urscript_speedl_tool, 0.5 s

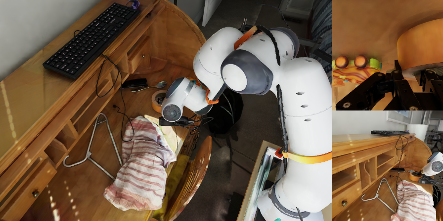R 30 916 797, 2 64 77, -100 1 3, 26. Camera 963, 0 79 62, 100 0 0

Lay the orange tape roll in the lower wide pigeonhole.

speedl(in_tool([0.026, 0.099, -0.234, -0.21, 0.00, -0.18]), a=5)
rq_move(254)
